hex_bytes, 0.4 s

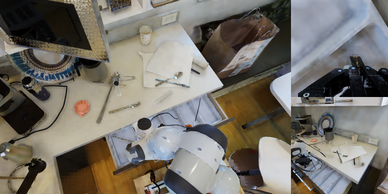R -6 1162 212, 0 99 -11, -27 -11 -96, 6. Camera 1030, 0 90 43, 100 0 0

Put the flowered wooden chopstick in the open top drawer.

7FE805800800800800FFF
